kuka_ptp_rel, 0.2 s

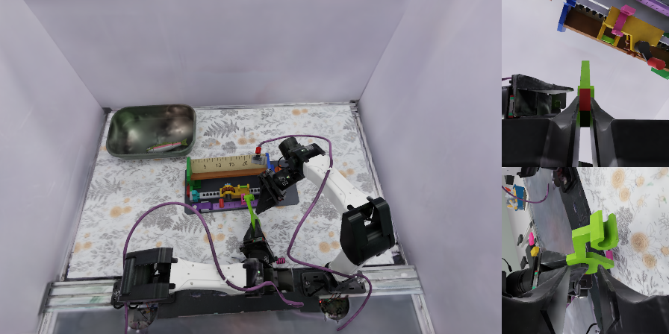R joints 21 97 75 -65 -61 -19, 208 -71 181, -29 82 -49, 53 -29 -80, 33. L joints -91 110 73 -41 -62 79, 162 -57 150, 89 -10 -45, -9 92 -38, 8. Camera -81 -27 966, 48 -3 -88, -4 -100 1

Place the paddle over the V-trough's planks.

R: PTP_REL {A1 -1.45, A2 0.90, A3 2.10, A4 -3.61, A5 -0.05, A6 -2.98}
R: GRIP(33.7)
L: GRIP(0.0)
